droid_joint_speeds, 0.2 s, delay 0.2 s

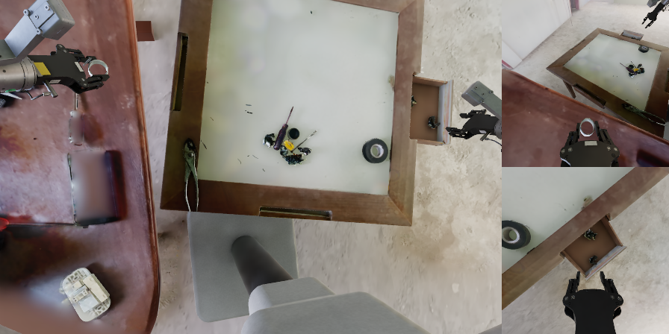R joints 89 82 -112 -72 31 29 46, 407 -588 106, 25 -7 -97, 63 -74 22, 48. L joints -86 57 99 -53 -48 8 -67, 562 358 210, 30 -54 -79, -89 -45 -4, 36. Camera 311 172 849, 3 -18 -98, -10 -98 17

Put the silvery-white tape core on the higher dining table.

[-0.04, -0.27, 0.03, -0.10, 0.06, 0.10, -0.05, 0.32, 0.00, 0.00, -0.01, 0.00, 0.00, 0.00, 0.00, 0.57]
